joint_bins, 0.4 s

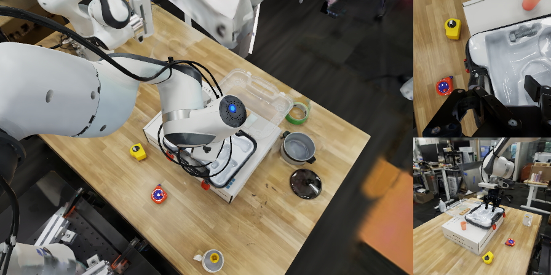R joints -7 21 -9 -121 36 131 63, 545 -74 219, 2 40 -92, 97 -24 -9, 63. Camera 269 -351 1001, 36 28 -89, 62 -78 1

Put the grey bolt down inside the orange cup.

124 143 140 148 139 117 107 208
